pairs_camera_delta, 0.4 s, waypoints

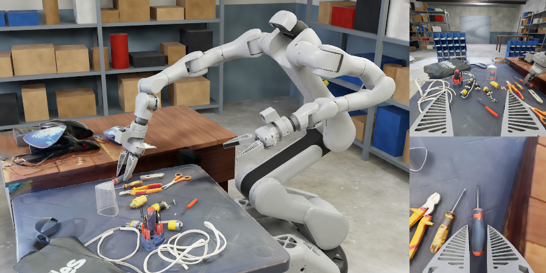R -350 166 1975, -33 93 17, -71 -36 61, 37. L 101 56 1690, -90 41 -17, -32 -34 89, 119. Camera 864, 0 -94 -34

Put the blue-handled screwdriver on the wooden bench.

R: position x=+0 y=+1 z=+3 rotation rx=+0.5 ry=-0.1 rz=+0.2 grip=-14
